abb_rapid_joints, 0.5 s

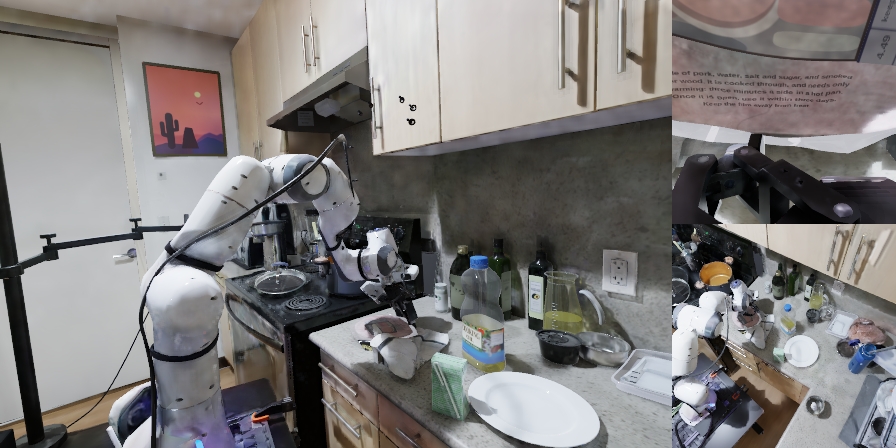R joints 14 36 4 -107 -22 155 44, 665 208 1, 25 -4 -97, 16 99 0, 88. Camera 30 -665 465, 41 91 -10, 91 -42 -7
MoveAbsJ [14.1,36.3,3.8,-106.7,-22.3,155.5,43.9], vmax, fine, tool0;
g_MoveTo 88.2;

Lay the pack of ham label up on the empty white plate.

MoveAbsJ [16.8,27.6,3.0,-121.4,-23.7,159.3,49.0], vmax, fine, tool0;
